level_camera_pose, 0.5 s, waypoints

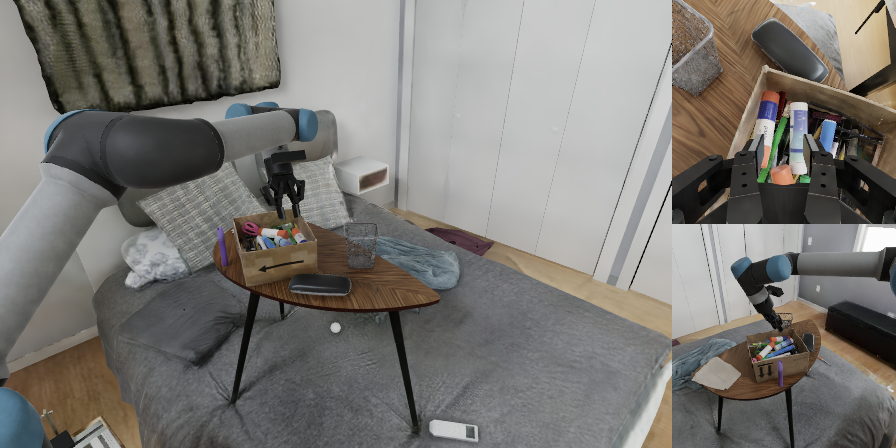R -137 431 966, 20 90 -38, -79 -8 -61, 36. Camera 586, -1 44 90, 100 1 0
R466608492520590462421492439036

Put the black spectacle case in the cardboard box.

R470598485512597479442489420040
